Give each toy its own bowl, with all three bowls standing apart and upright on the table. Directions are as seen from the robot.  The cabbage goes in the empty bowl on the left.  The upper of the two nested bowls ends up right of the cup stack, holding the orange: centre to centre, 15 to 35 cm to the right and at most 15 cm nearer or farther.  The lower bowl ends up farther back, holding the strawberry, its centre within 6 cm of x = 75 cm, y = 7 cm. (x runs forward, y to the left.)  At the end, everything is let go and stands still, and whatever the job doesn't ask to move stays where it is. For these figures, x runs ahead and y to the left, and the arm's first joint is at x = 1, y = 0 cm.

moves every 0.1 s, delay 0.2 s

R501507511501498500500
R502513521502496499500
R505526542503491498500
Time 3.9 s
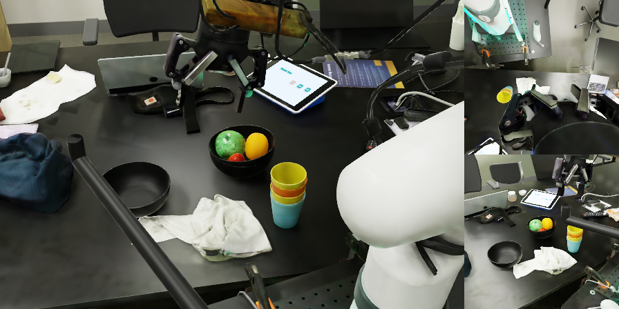C537 R492603416480596482406476476085e572509336

R508537560504488498500
R509545576504486497500
R508550586503484497500
R507552590503483496500
R505553592503482496500
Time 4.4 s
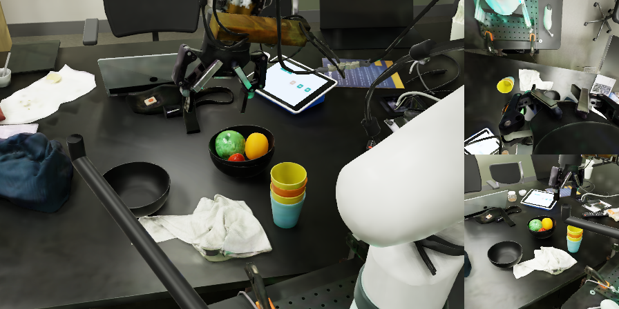C537 R495614432484598486409480463085e565506349

R505553593503482496500
R505553593504482496500
R505552594504482496500
R505552594505482497500
R505553593505483497500
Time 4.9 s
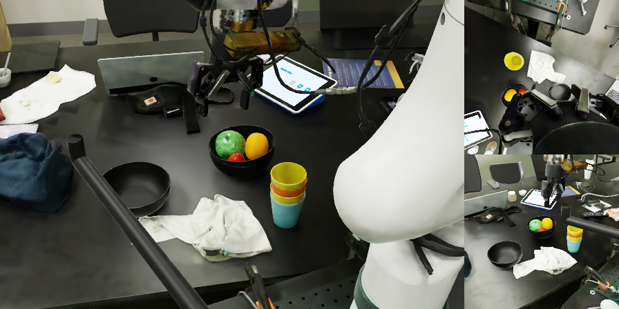C537 R498633462492599490418487444085e551508378

R506554593505483497500
R506558591505483497500
R506561589505483497500
R505562581505483497500
R504561573506484497500
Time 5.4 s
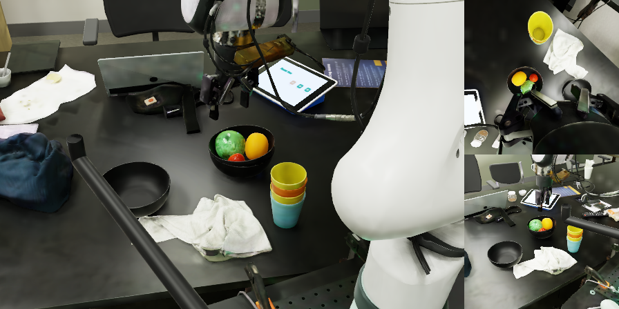C537 R501655494497600495432494427085e542522406

R502550558505486497500
R501539545504489498500
R500521532503493499500
R500508523502496499500
R501499516502497499500
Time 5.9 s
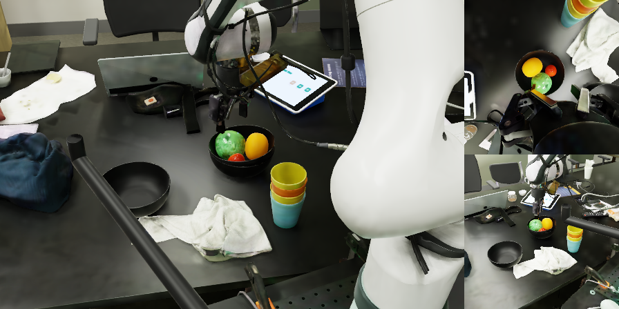C537 R502672508500600498442499418085e537535421

R502496512
R503496509
R503497508
R503498506
R502499504
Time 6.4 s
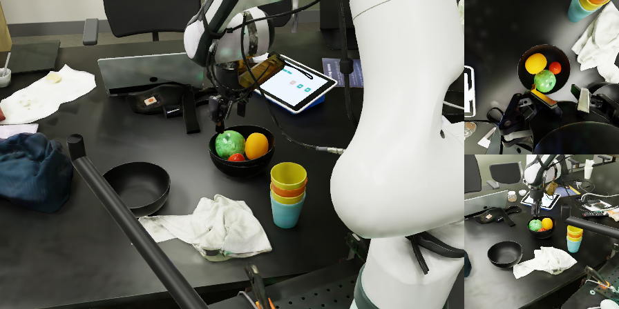C537 R502672511500600500444500417085e537538422

R502500501
hold
hold
hold
hold
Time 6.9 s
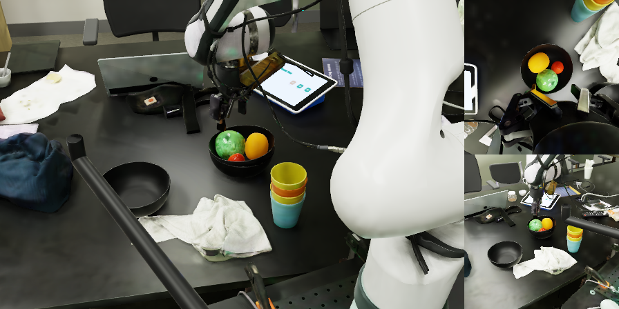C537 R502672512501600500444501417085e537538423

hold
hold
R498512506
R496524512
R494540516
R493552518
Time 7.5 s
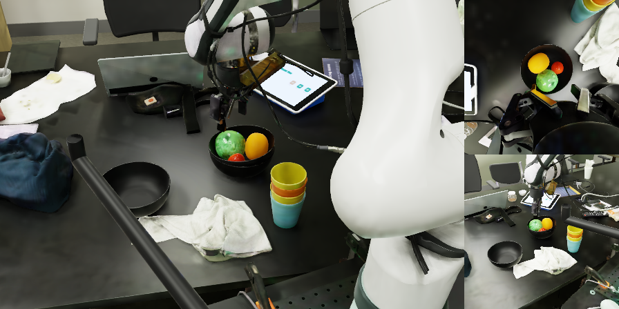C537 R502674513501600500444500417085e536542425

R494556515
R495555512
R496545509
R497535506503500502500
R497520506503500502500
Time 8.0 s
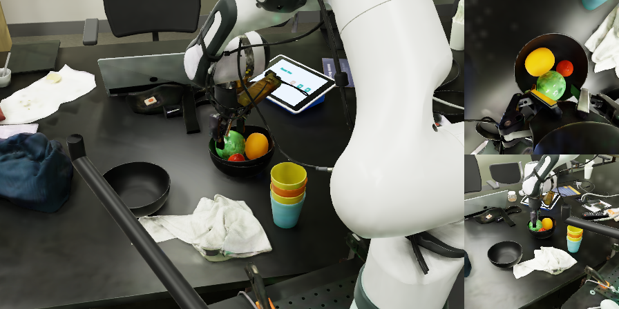C537 R502691515502600498444499417085e534551430

R497509506503500502500
R497502506
R496499505
R496499504
R497500503
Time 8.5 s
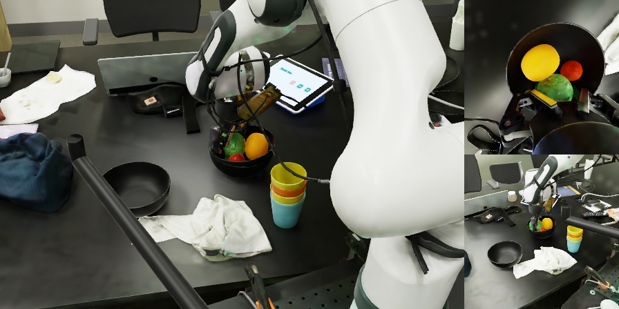C537 R502696515501600498444499417085e534556432

R497500502
R498501500
R499501499
R499501498
R500501497
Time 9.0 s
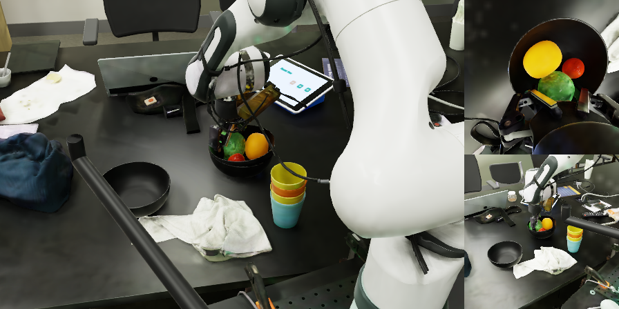C537 R501696517500600501444501417085e534557432

R500500497
R500500498
hold
hold
hold
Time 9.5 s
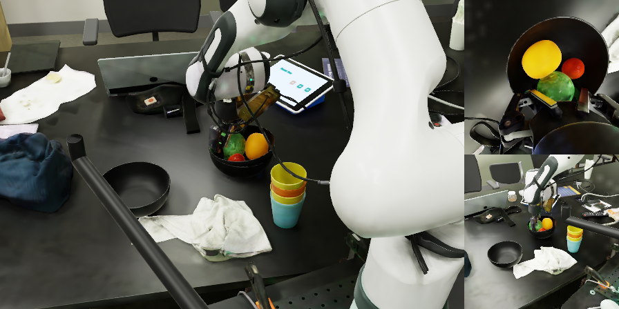C537 R501697516500600500444500417085e534557432

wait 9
R500498499500500500460
R500498499500500500460
R500498499500500500460
R500498499500500500460
R500487499500500500460
R501477499500500499460
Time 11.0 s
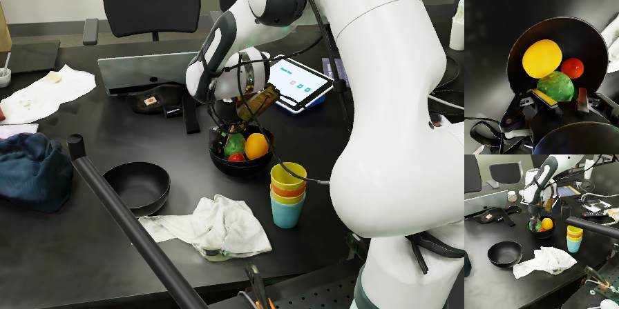C537 R501696516500600500444500417079e534556432

R500457499
R500441497
R488430485498504499490
R476424474498507499490
R455443457498514499490
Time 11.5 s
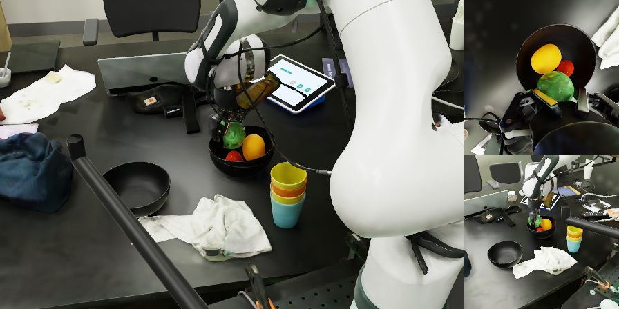C537 R499681517499600502444501417079e533547427

R439464445498520498490
R430486437498524498490
R428499437498526498490
R430504441499526498490
R433503447500527498490
